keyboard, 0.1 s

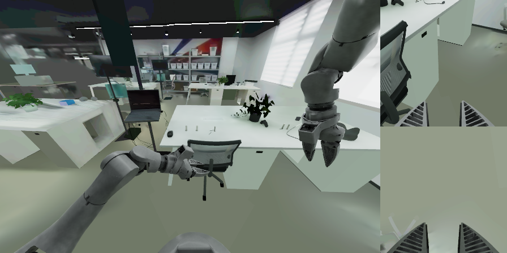R 538 346 314, 38 91 -15, -39 30 87, 40. L 73 473 370, 75 57 34, 41 0 -91, 41. Base. Head 0 30. Camera 678, 0 50 86, 100 0 0

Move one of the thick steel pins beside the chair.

R> a12 r2 s1 j1 L> z2
